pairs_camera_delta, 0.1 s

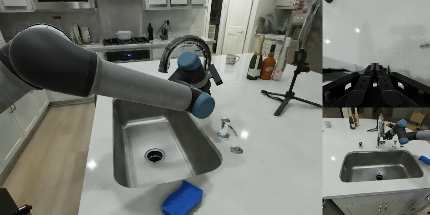R 227 -47 834, 47 41 79, 20 82 -54, 1. Camera 487, -2 -87 -49

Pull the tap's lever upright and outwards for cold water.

position x=-1 y=+3 z=+0 rotation rx=+0.0 ry=-0.1 rz=+0.0 grip=-1
